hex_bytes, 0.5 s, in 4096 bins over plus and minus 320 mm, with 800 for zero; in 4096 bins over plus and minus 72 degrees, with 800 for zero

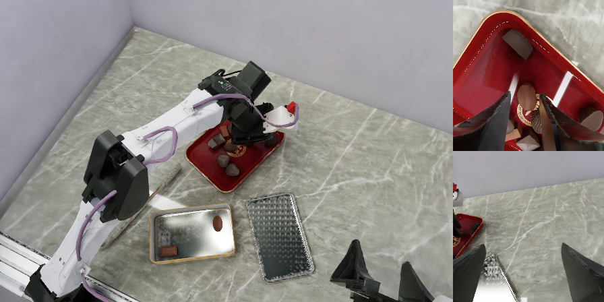R 251 541 42, 37 0 93, 92 18 -36, 89. L 59 733 355, 50 87 -2, -8 3 -100, 36. Camera 773, -1 92 40, 100 1 0

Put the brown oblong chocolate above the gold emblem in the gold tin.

80080080080080080001D7A981B8757C97D77EBF57
